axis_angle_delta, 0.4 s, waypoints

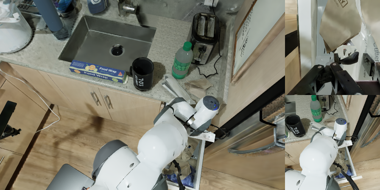R 671 -227 -97, -1 -1 -100, -26 96 -1, 46. Camera 274 -125 942, 39 20 -90, 46 -89 0

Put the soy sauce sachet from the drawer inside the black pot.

position: 0.4 0.0 -1.2; rotation: 0.47 -0.87 -0.15 0.8; gripper: 0.6
